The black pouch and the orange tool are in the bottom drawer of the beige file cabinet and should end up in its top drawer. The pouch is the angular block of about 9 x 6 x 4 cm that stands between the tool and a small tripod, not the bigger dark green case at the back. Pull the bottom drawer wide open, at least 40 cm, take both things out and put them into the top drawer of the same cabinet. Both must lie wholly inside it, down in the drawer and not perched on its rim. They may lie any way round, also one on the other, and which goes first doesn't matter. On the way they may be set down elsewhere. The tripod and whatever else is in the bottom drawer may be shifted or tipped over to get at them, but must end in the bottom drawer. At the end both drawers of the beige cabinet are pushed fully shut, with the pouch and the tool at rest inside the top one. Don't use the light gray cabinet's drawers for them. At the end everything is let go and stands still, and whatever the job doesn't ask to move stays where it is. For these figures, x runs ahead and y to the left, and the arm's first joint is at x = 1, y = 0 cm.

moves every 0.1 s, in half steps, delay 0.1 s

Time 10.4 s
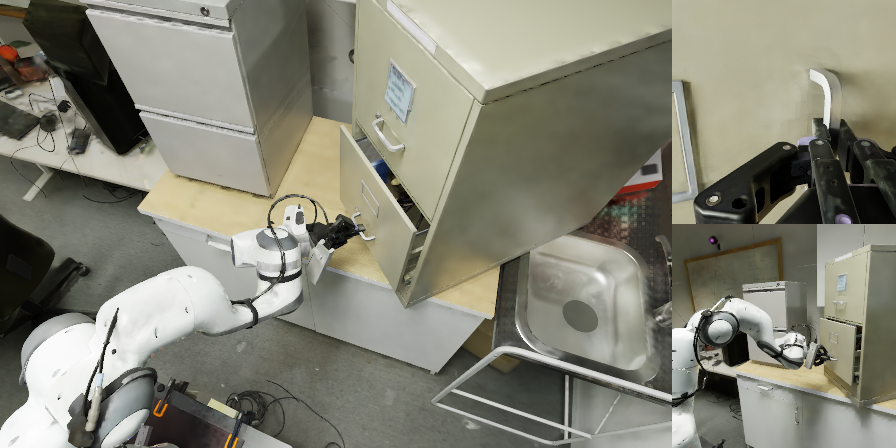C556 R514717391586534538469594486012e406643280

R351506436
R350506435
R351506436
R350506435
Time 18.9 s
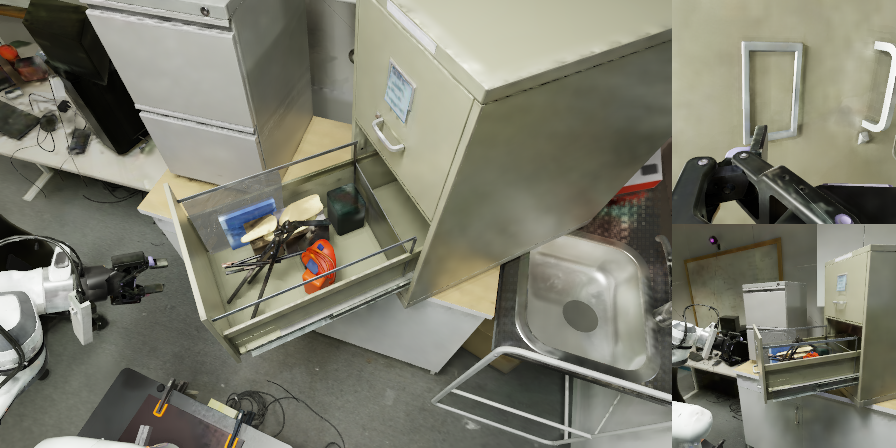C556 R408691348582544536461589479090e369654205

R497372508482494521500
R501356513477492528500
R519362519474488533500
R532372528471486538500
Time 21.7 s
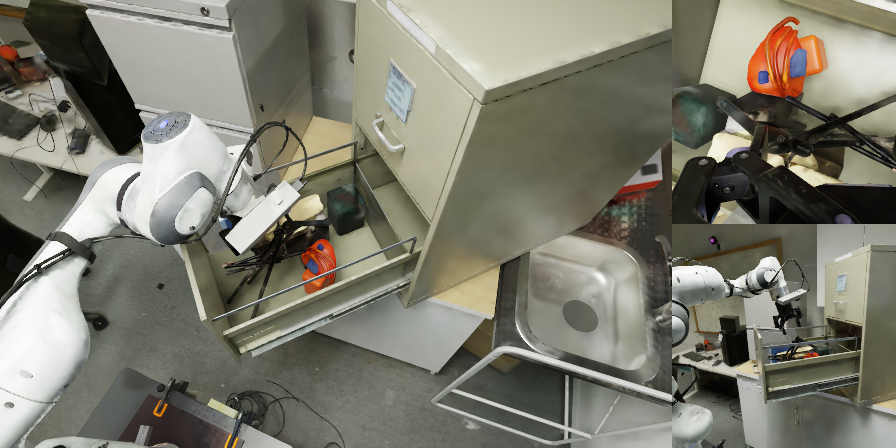C556 R471672358525596508429524434090e391636255

R547558535495486516500
R554568535495486516500
R557572534495486516500
R549562534497486512500
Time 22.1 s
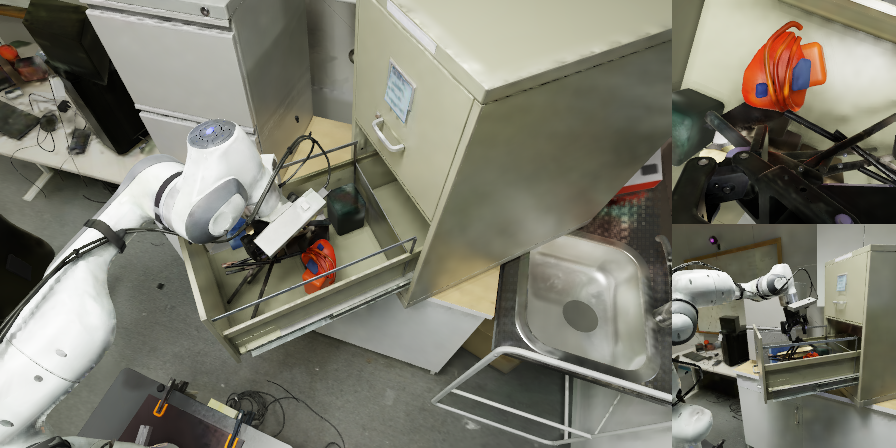C556 R478683358517598504430515430090e394636262

R548566533497486512500
R546568532497486512500
R537554531499488509500
R538560529499488509500
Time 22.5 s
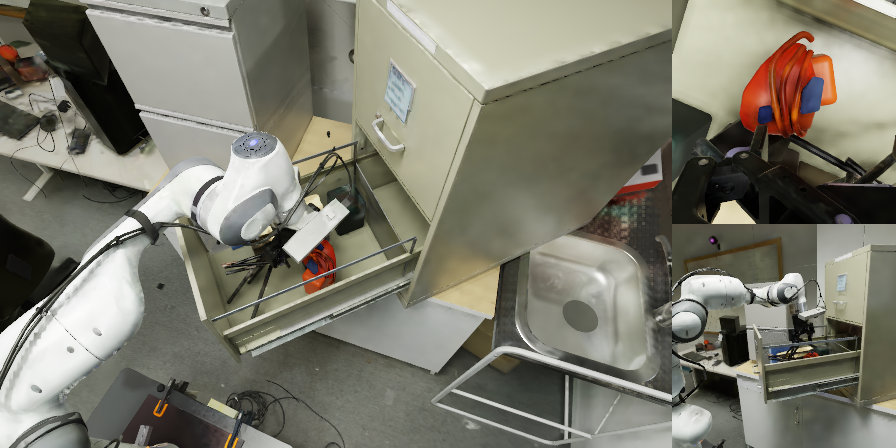C556 R483692359512599501431509428090e396638269

R540564530498486511500
R519548552500488507500
R502528575502490504500
R484510592503492502500
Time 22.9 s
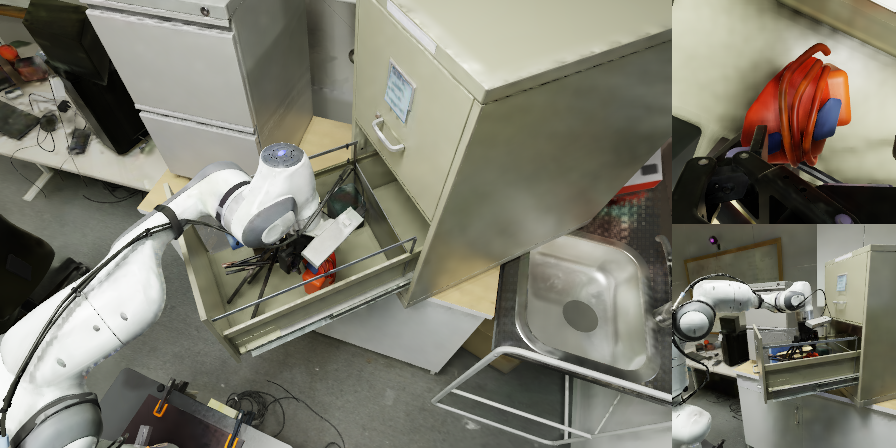C556 R486701362508600498433504426090e398640277

R474498597504492500500
R470496595504494500500
R467496588
R464496586
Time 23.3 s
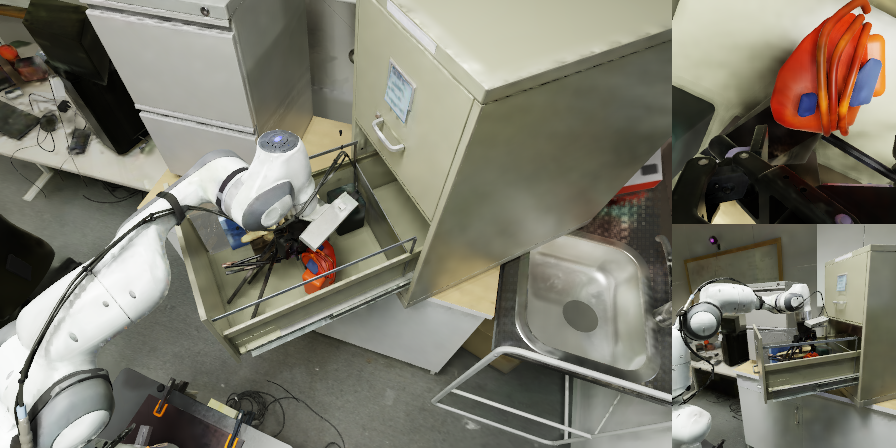C556 R484701372509600499435505424090e398642283

R462496585
R462498585
R461498587
R470498566
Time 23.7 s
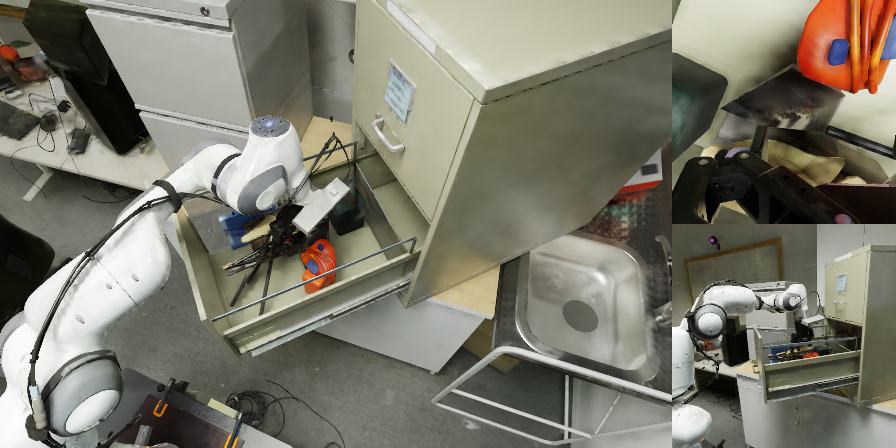C556 R480700381509600500436506424090e398644288

R478498550
R503492514502504504500
R524484485502506504500
R529482473501520503500
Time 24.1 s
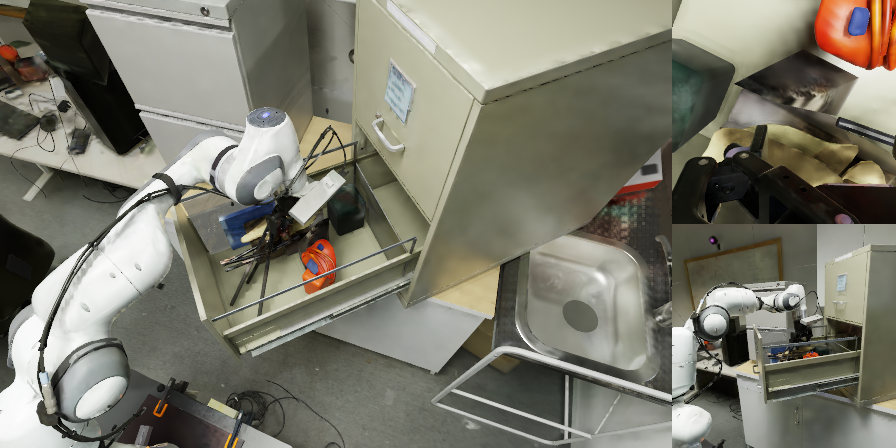C556 R480700383510600499435505425090e399645291

R527484472499532502500
R514488483497542501500
R504490490494546498500
R503494495492548497500
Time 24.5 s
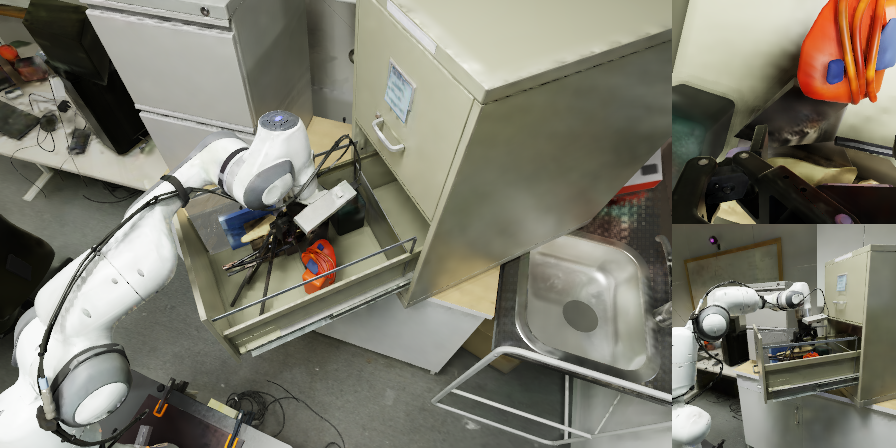C556 R484698376508600495419504441090e401646291

R508496495490550496500
R512498496490550494500
R513496494490550494500
R513496494490550494500
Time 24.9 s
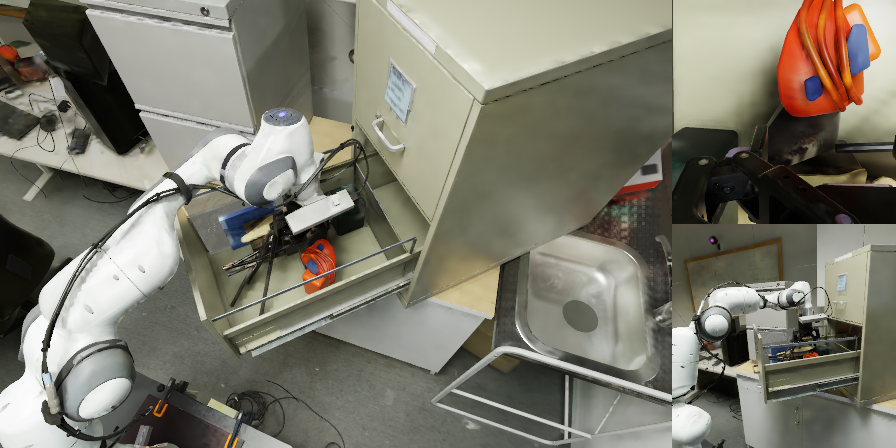C556 R485698373508599489407503464090e402647293

R513494494490550494500
R515494495490550494500
R515494495490550494500
R515496495490548494500
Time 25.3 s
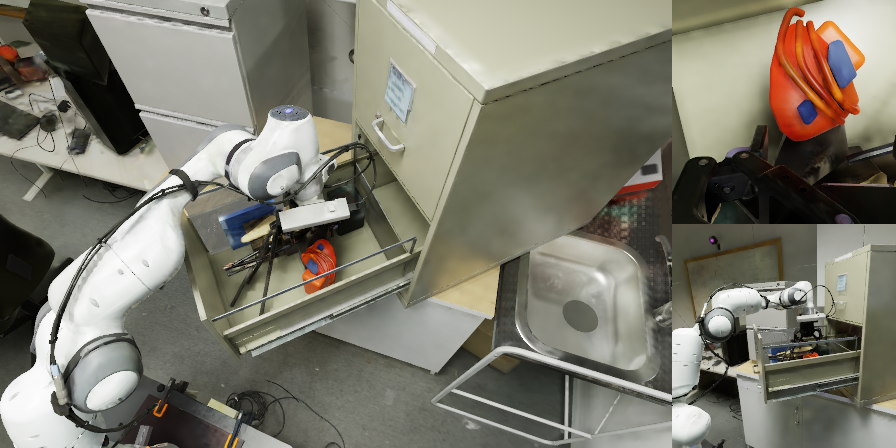C556 R487697370506598482401504489090e404650297

R514496497492548495500
R513496499492550495500
R512496500492550495500
R510498504493546496500
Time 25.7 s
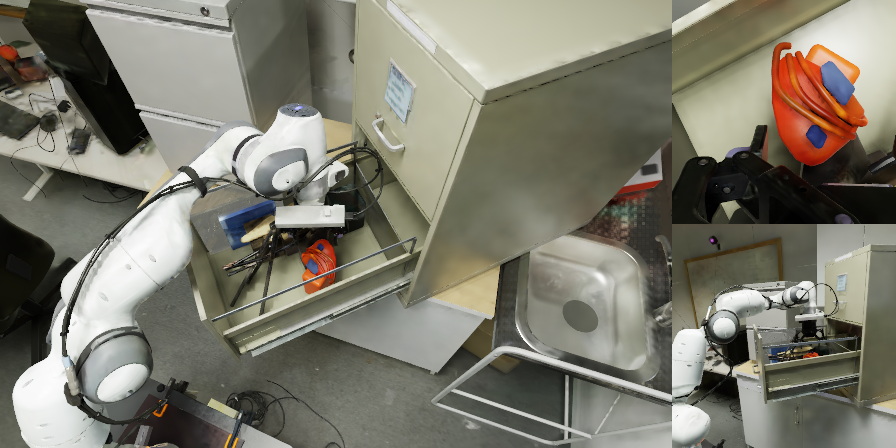C556 R490696366504597475401507514090e407653300

R508500505495544497500
R505500510497534498500
R505500510497534498500
R504498509497536498500
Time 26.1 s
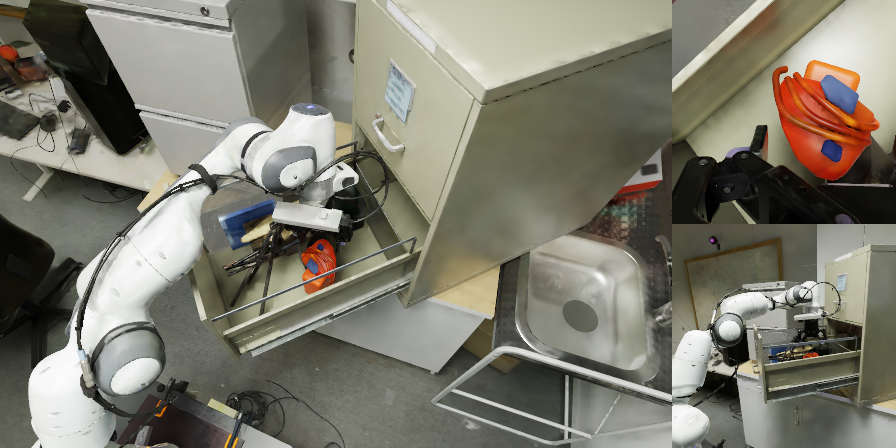C556 R491696364500596472405509531090e410657303

R502498511497532498500
R502500515498520499500
R500502519500510500500
R498502522
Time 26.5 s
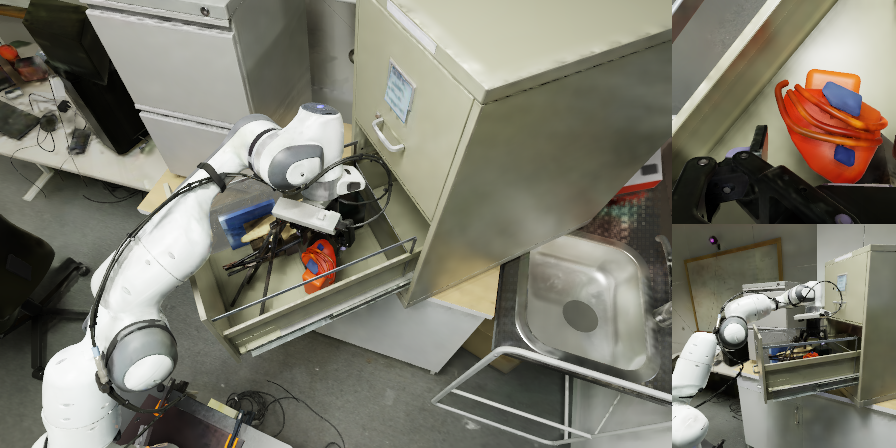C556 R492696362497595470411511543090e413660305

R493502522
R493500522
R493502519
R495502516
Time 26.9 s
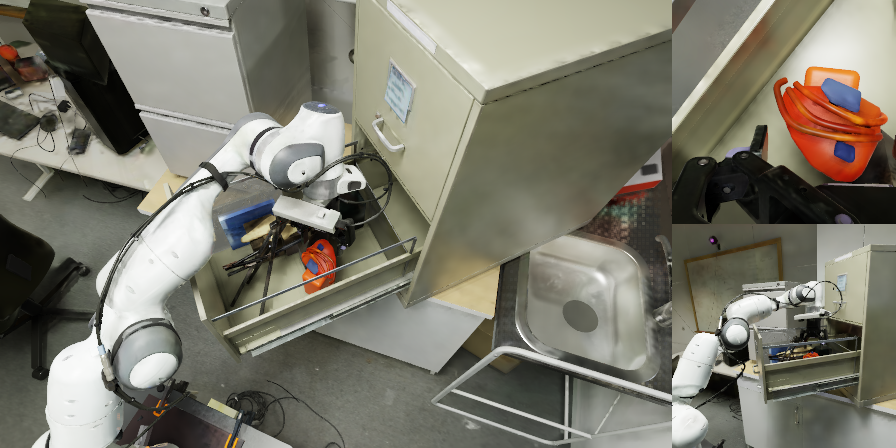C556 R492696364497595470411511544090e414662306

R499502509
R500502504
hold
hold
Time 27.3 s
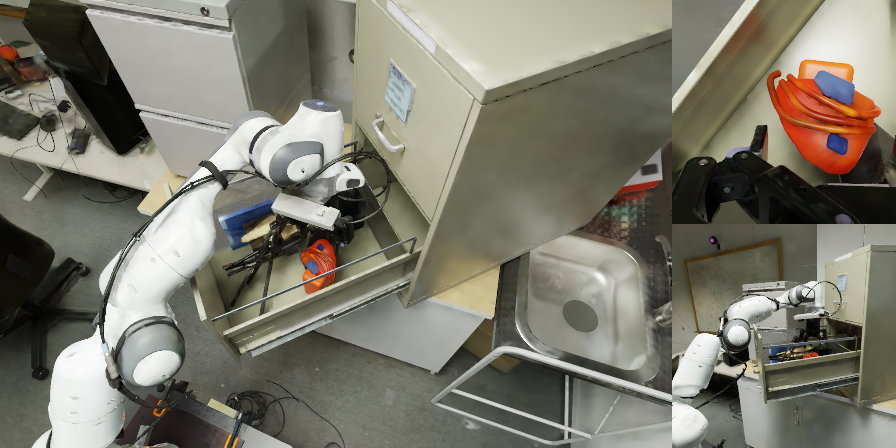C556 R492696365497595470411511544090e415663307

hold
hold
R498508496500508500500
R499518494500516500500
R496542488500516500500
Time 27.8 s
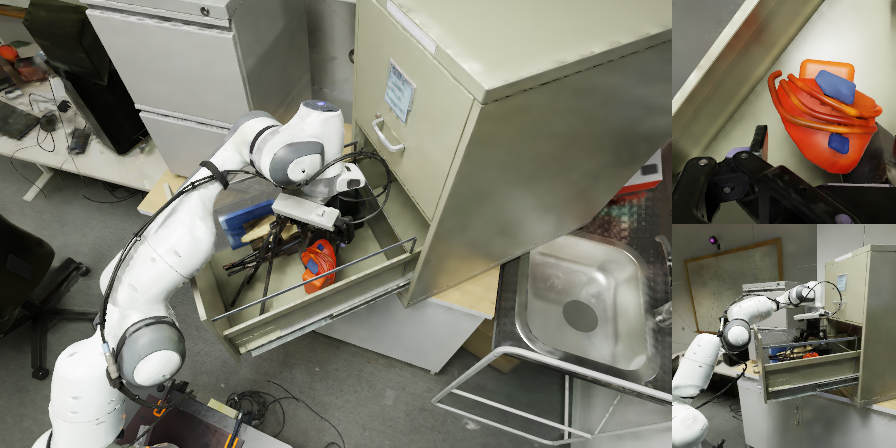C556 R492696365497596471412511547090e415663307

R495562482502514501500
R494574480502508501500
R486570477
R480556475
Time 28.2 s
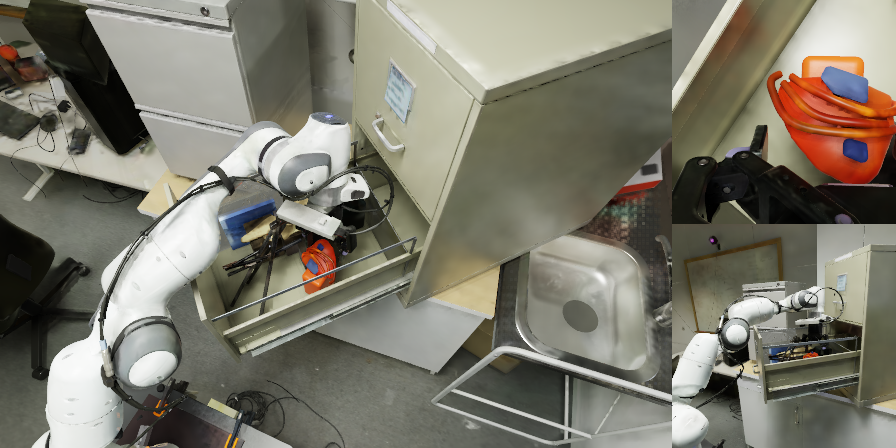C556 R493705364494595471415511552090e413661306

R478546474
R477538476
R481534478
R481526481
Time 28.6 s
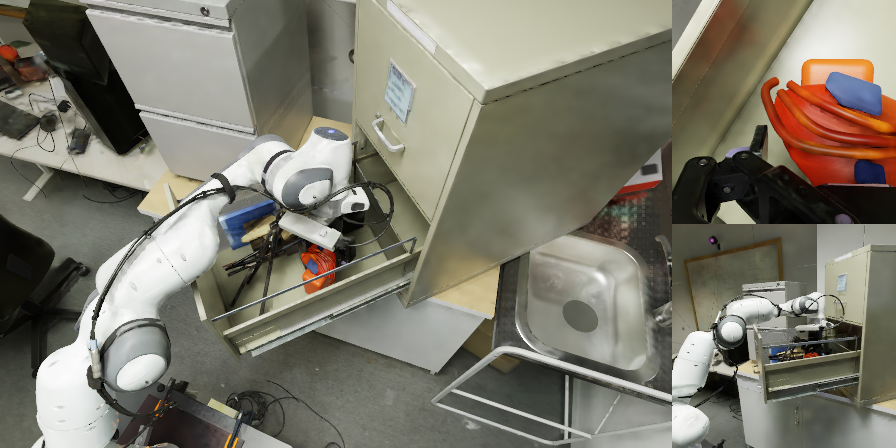C556 R492711362493595471416510553090e410657304

R485524483
R486522484
R486524484
R486524484
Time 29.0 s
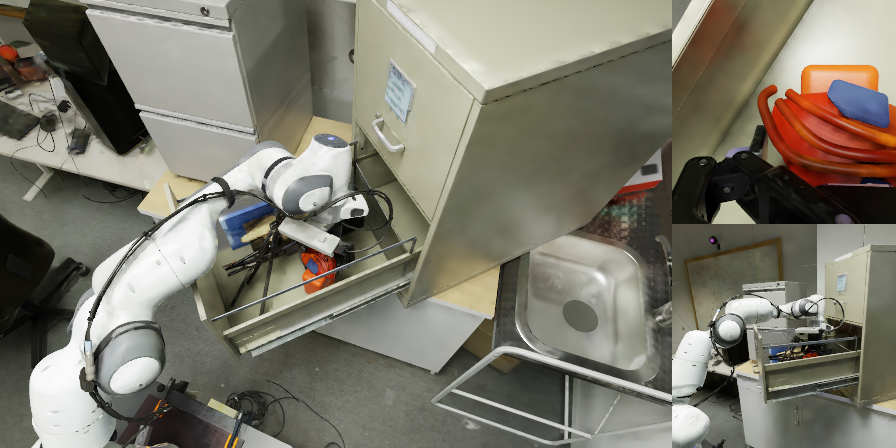C556 R492714361493596471416509553090e409656302

R485522486
R486516489
R488510490
R488508492
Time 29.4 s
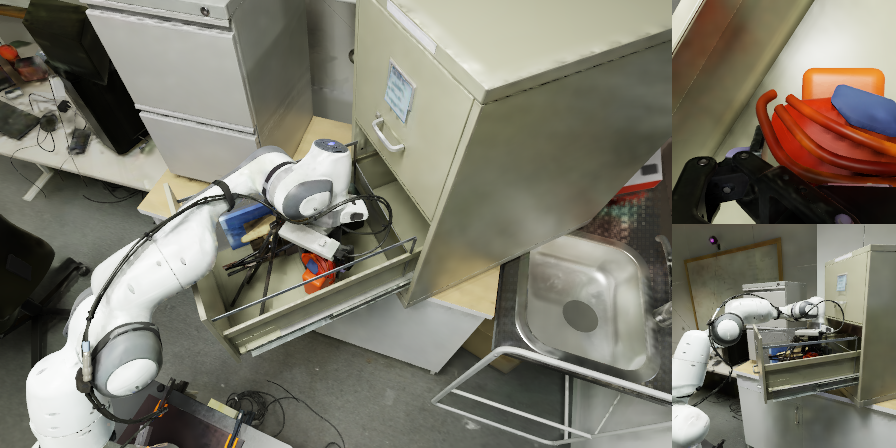C556 R492716360492595471416509553090e408655302

R488506492
R488506492499496497460
R487508491498496499460
R488512490499498502460
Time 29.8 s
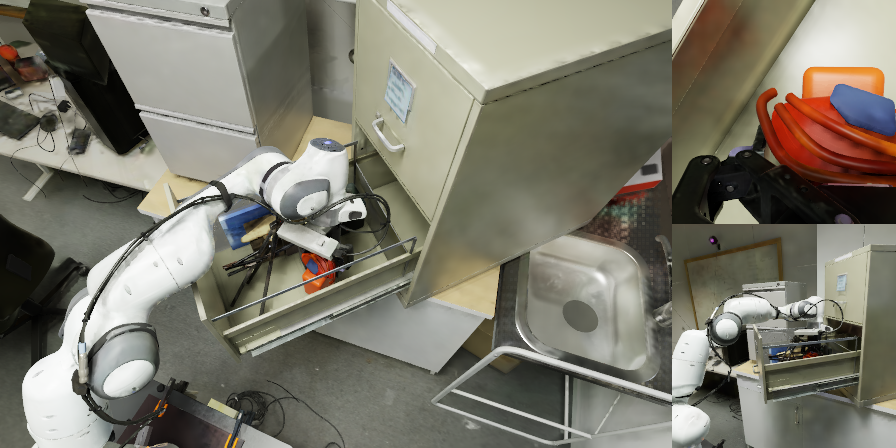C556 R491714361495596472415511552074e407654300

R490516489499500502460
R499516487497500501460
R499516487496500502460
R500516488496500502460
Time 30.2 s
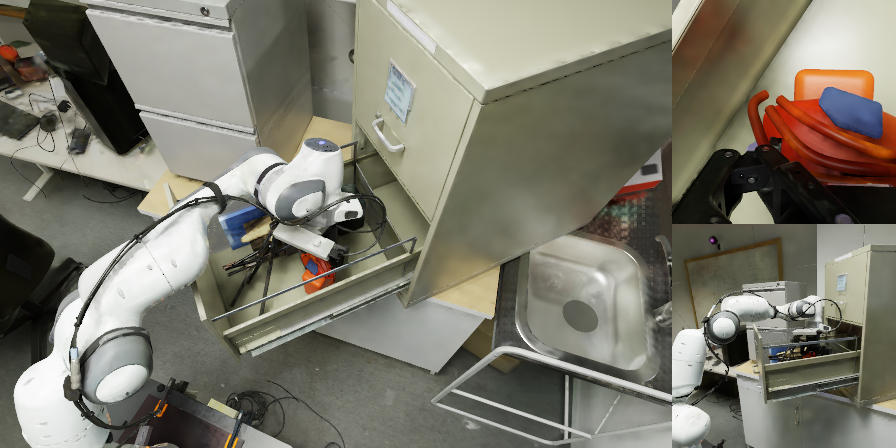C556 R490714361496596473415511551070e406652299

R500516488495502504490
R500516488495502504490
R500516488495502504490
R500516488495502504490
R500516488495502504490
R500516488495502504490
R500516488495502504490
R500516488495502504490
R500516488495502504490
R500516488495502504490
R500516488495502504490
R500516488495502504490
R504508490497500501490
R507500493
R516484494500498496490
R526470493503498492490
R537452490503496488490
R547434490504494486490
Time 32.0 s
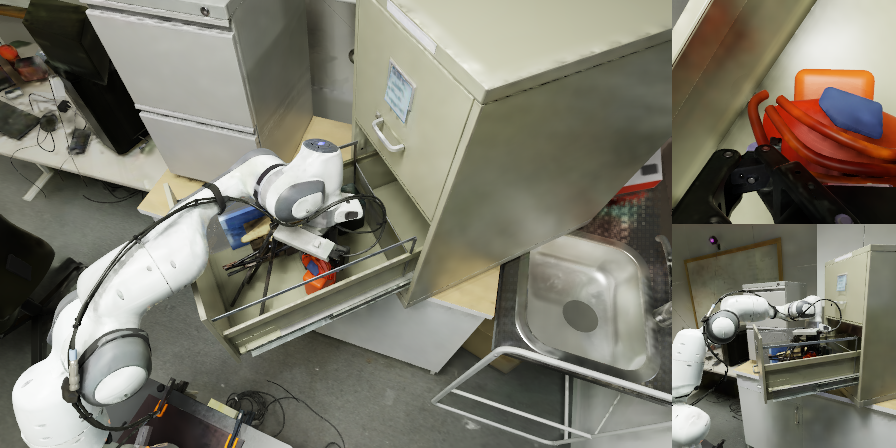C556 R492714360498596472415513551070e406651298

R550408504507490481490
R551388516511488479490
R541398521511488483490
R528418520509490489490
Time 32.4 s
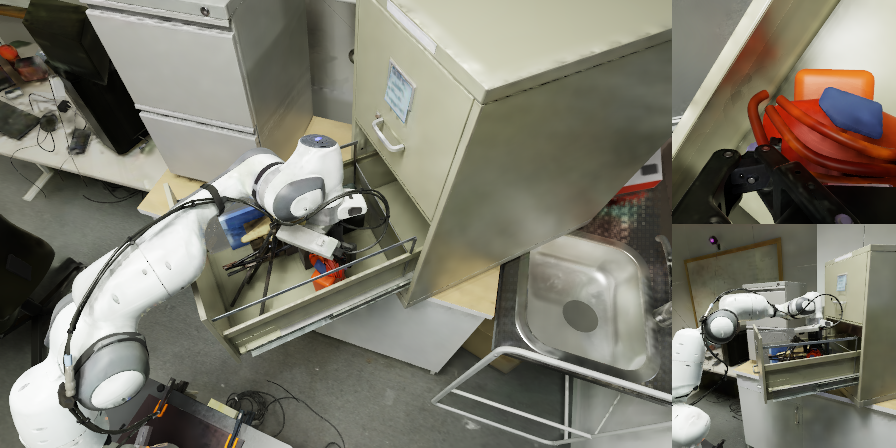C556 R497707359506597475415518549070e405651297

R519442515506492494490
R517456511503494495490
R518462509502494497490
R518462509502494497490
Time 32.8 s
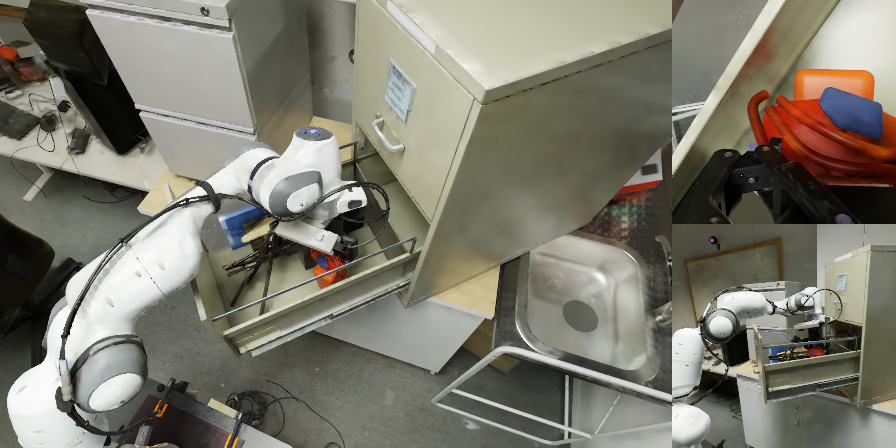C556 R498704360508597476415519549070e405650296

R515462510502494497490
R512466510
R506470513
R503478514
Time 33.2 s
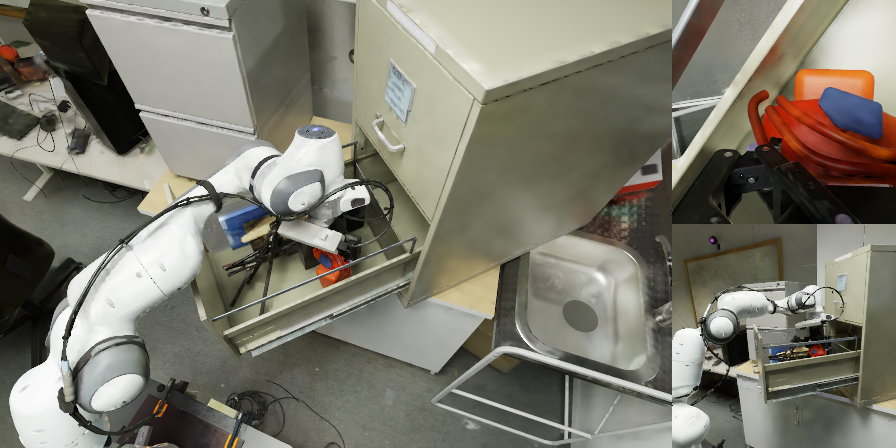C556 R500701360509597477414519547070e406651296

R500484512
R500492507
hold
hold
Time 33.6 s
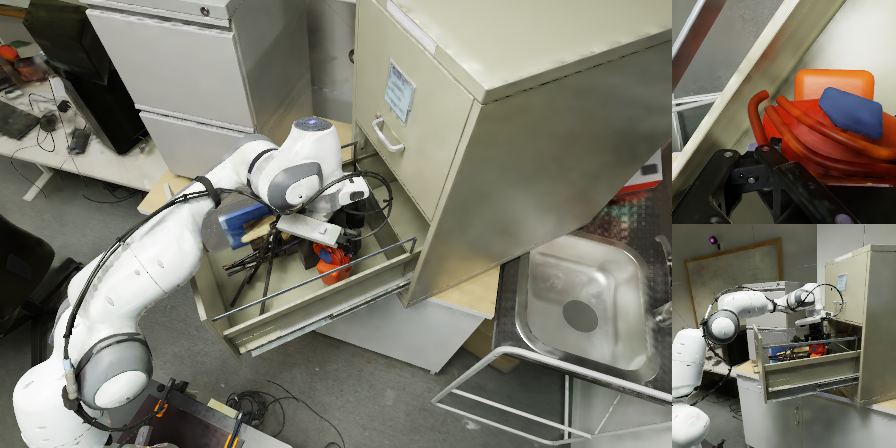C556 R500699361510597477414520546070e407651297

hold
R504466512504494493490
R512430526509488487490
R505390537511478479490
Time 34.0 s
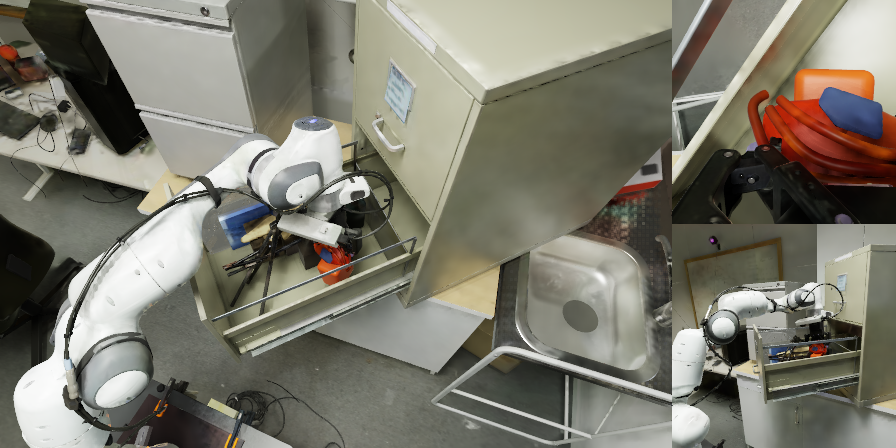C556 R501695363513597479413521544070e407651297

R499364539511472476490
R479350536509466475490
R462346533508462477490
R442350527506458480490
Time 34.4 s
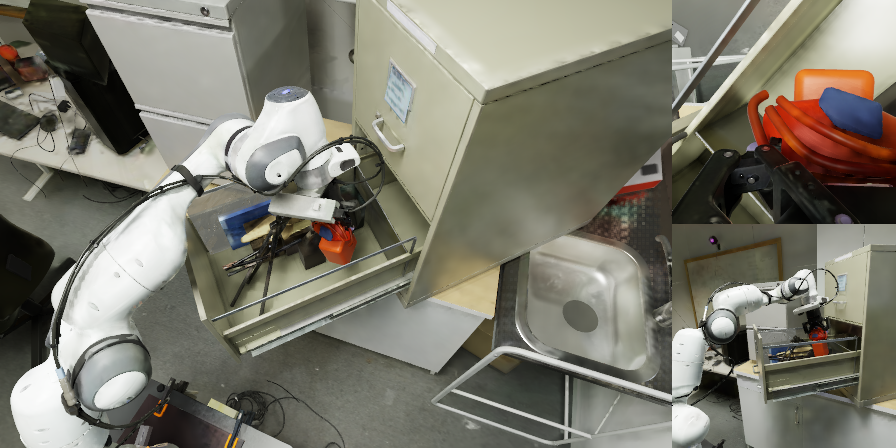C556 R498674369527596488409529531070e405650295

R428356523505458482490
R418364524504456483490
R410370526502454482490
R400384533501454484490
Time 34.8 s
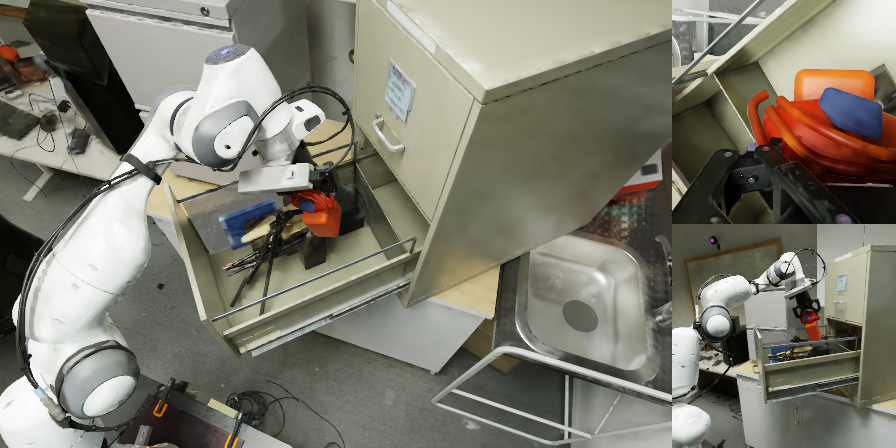C556 R486653374535594498407535511070e400646292

R393396541502452485490
R400424545500458488490
R409444546500462488490
R420460544499466490490
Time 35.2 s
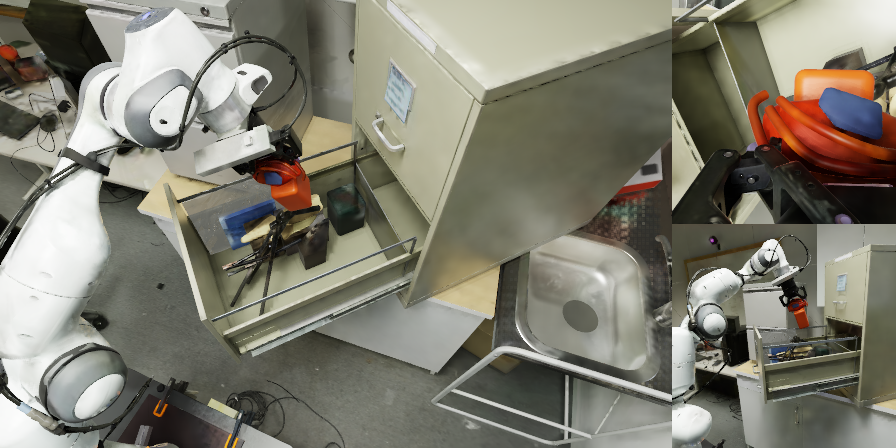C556 R470641380538592507408539492070e396644290

R447474535500476493490
R445478534500476493490
R440478538501476491490
R429476545501472491490
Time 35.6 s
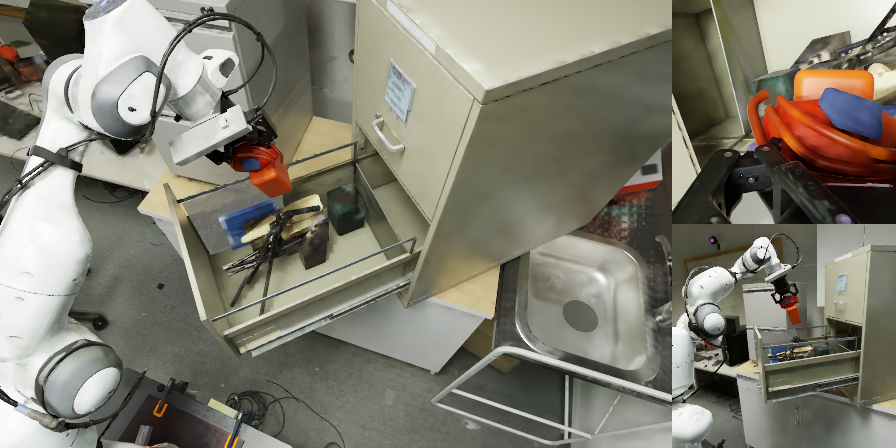C556 R461639385538592511410540481070e393644290

R440478538503478492490
R436478540503476492490
R434478541503474492490
R426478545504472490490
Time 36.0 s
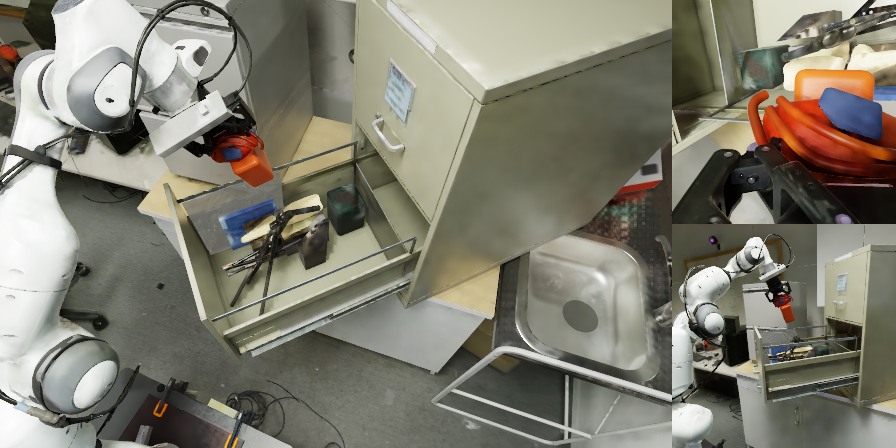C556 R452637390537592515413540472070e391644290

R440480538504478490490
R436482540504476490490
R434482543505474492490
R425482550505472492490
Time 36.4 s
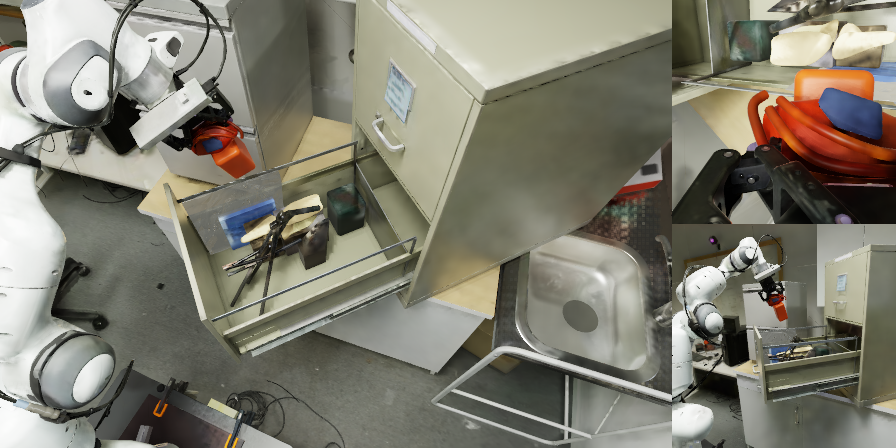C556 R440636395536591520417541461070e389644291

R439482544506478490490
R435484549506476490490
R433486552506474490490
R424486556506472490490
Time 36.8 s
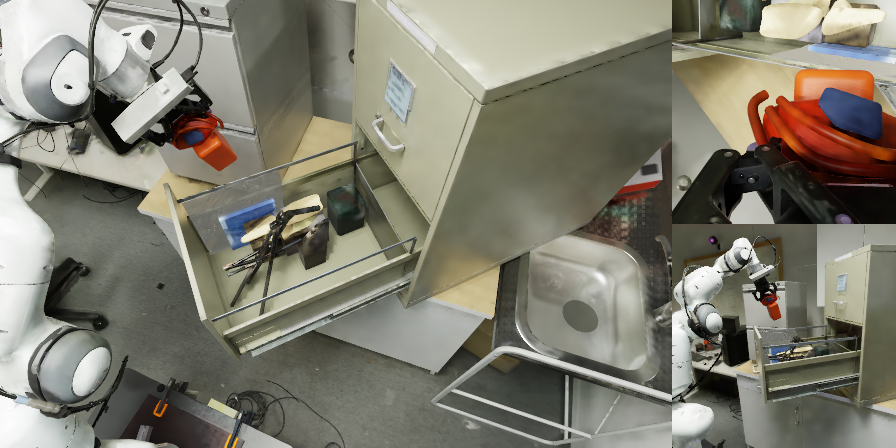C556 R430635399534591523422541453070e387644291

R440486549508478491490
R437490554508476491490
R434496558506476490490
R425500566506472490490
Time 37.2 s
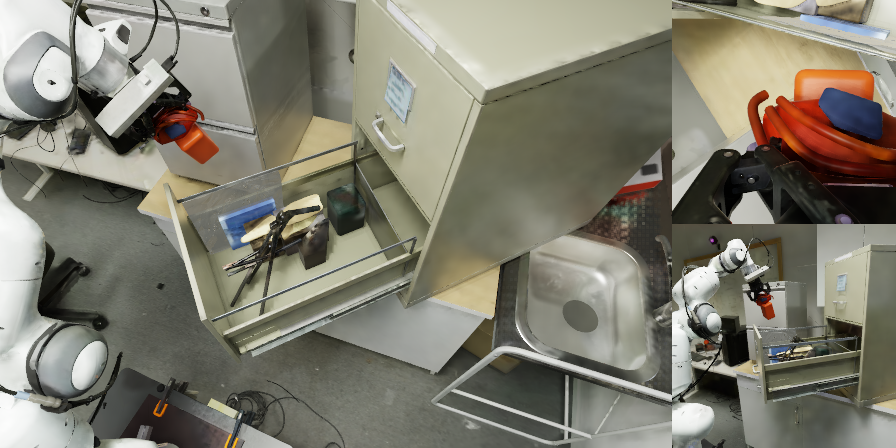C556 R420635404532591528428542445070e385644292

R437500557506478490490
R437506562506478490490
R436512563506478490490
R430518569506476490490
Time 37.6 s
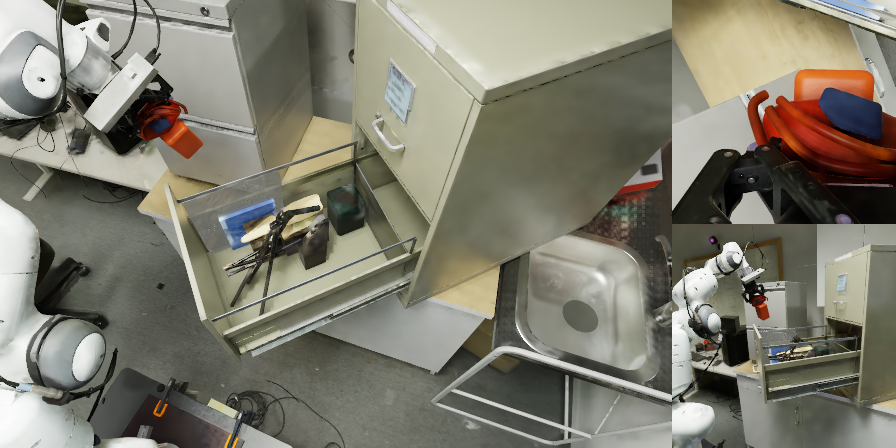C556 R410637409529591530434542438070e383645293

R442514560505482492490
R443526559504482490490
R444534562503482492490
R440540568503482492490
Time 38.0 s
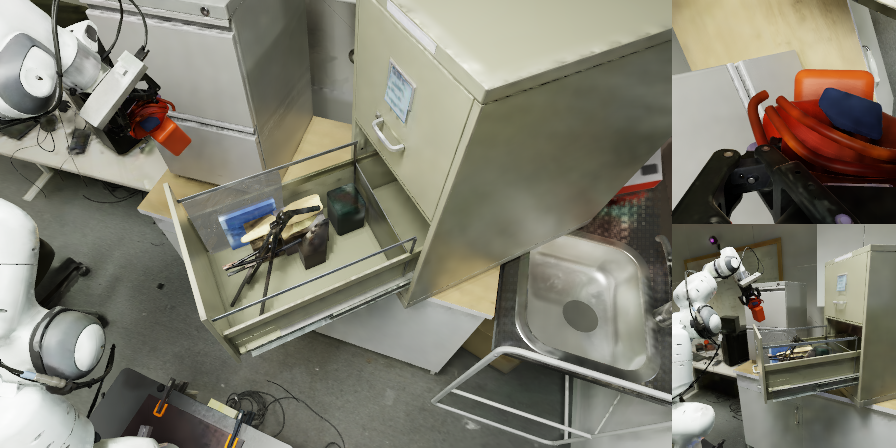C556 R400642416527591531441541431070e381646296

R451534559503484492490
R451542559503486492490
R453548558500486493490
R450556560500486493490
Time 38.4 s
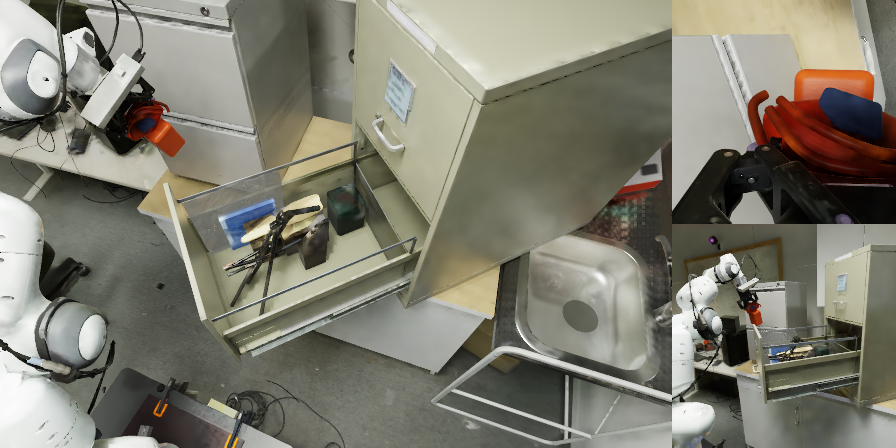C556 R395649421526592530444540427070e379648299

R458544554502488494490
R458550554502488494490
R458556554500490493490
R457564556499488494490e475520524
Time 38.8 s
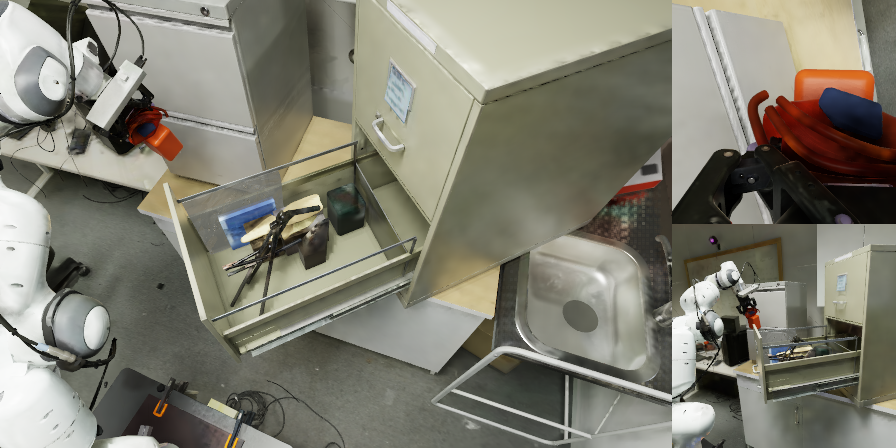C556 R390658427525593528447537423070e378651303

R462552549502490494490
R462556549500490496490
R462562549499492497490
R462572549498492499490
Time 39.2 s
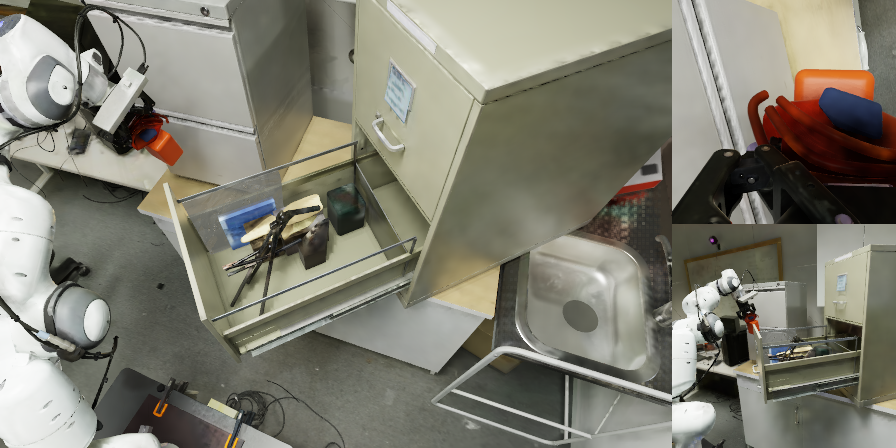C556 R385668432526594524450534420070e375654307

R469556544501492498490
R471560545501492498490
R468564543501492498490
R465574544498492499490
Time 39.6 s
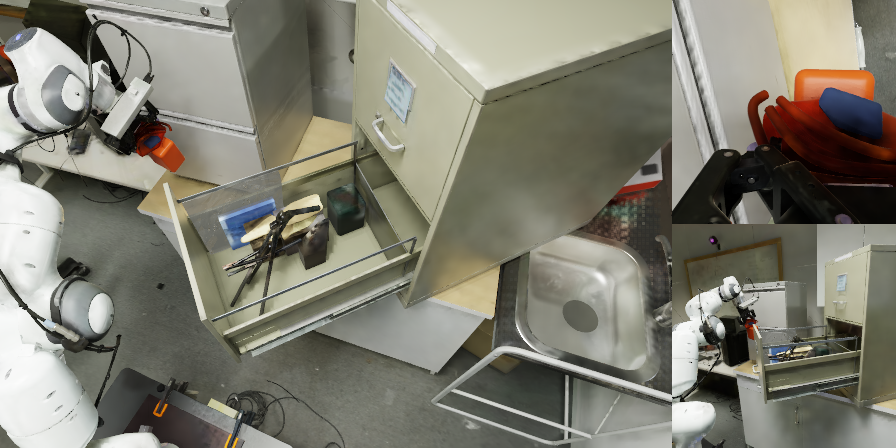C556 R383678436525594521452531418070e374658311

R468560539501492498490
R468566539500492500490
R466570538500494500490
R465578537498494499490
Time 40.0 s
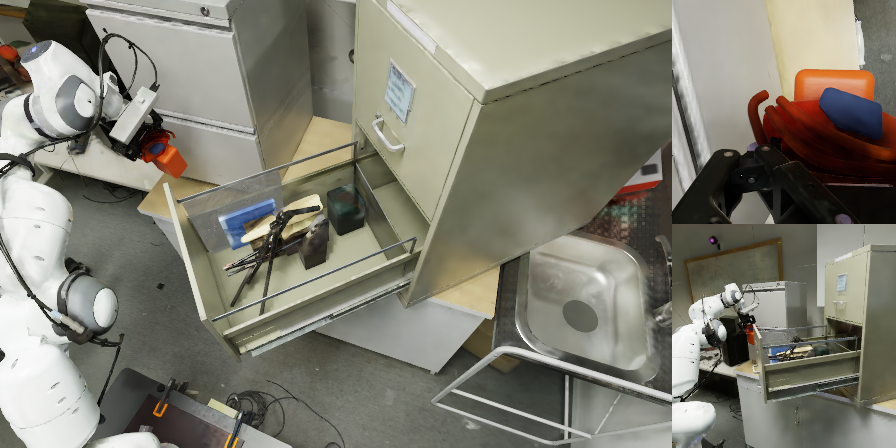C556 R380689440525595518453528416070e373661315

R468562532500494500490
R467566533500494500490
R467570533500494500490
R464578534500494500490
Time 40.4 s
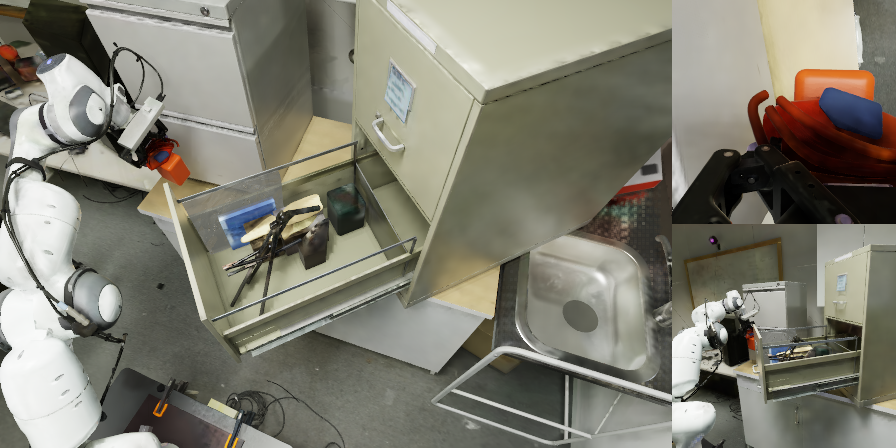C556 R378702444525596514455525414070e372666318

R467564529
R466568531502494501490
R467572529502496501490
R467582529499496502490
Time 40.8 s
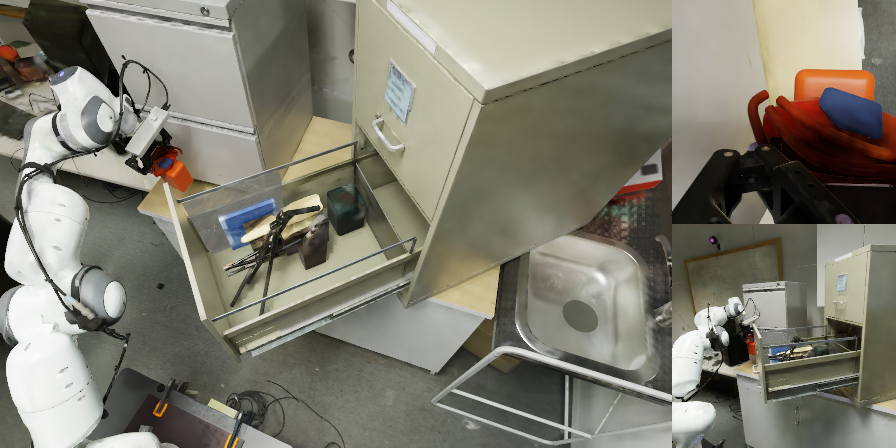C556 R376713447525596512456523413070e371670322

R470566524
R469570526
R468574527502496501490
R467580526
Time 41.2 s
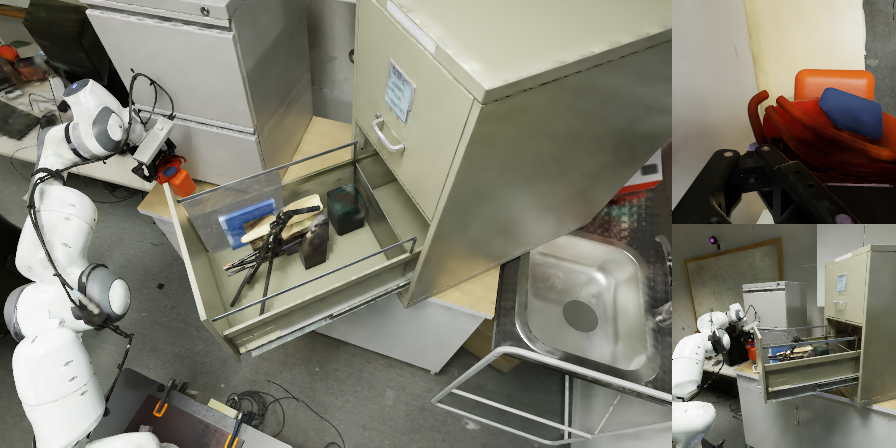C556 R375723449525596510457520412070e371674324

R466590523499498502490
R467590522
R471572519502498501490
R472560518502498501490
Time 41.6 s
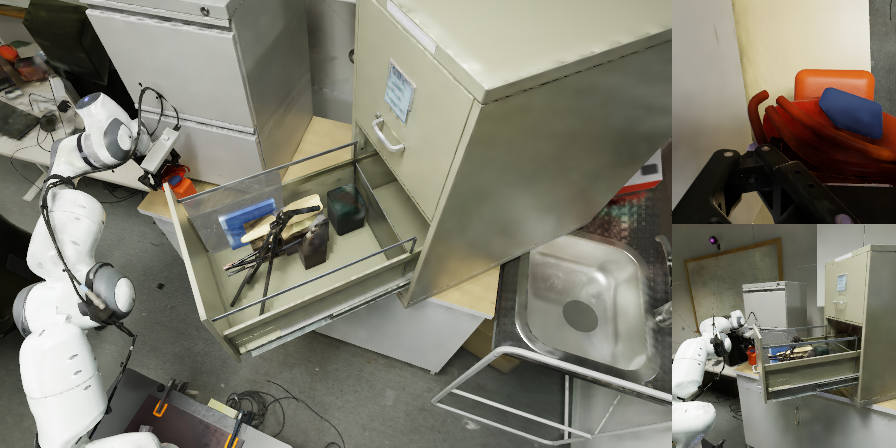C556 R373738451525597507459517411070e370679327

R474548514
R475532513
R475528513
R475524513
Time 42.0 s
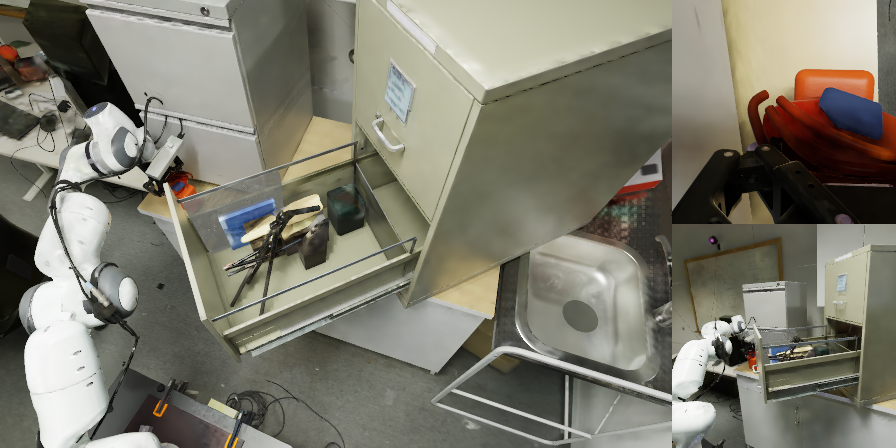C556 R372744451525597506459516410070e370682328

R475524510503502502490e495508504
R476524508
R477520509
R479512503
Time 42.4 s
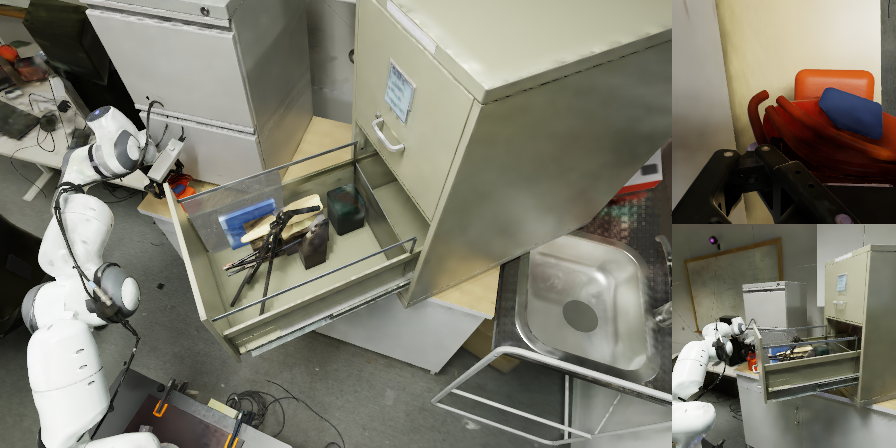C556 R371747452524597505459515410070e370684329

R478508498
R474508493
R474508493
R474508493504502500520
R475508491504500500520
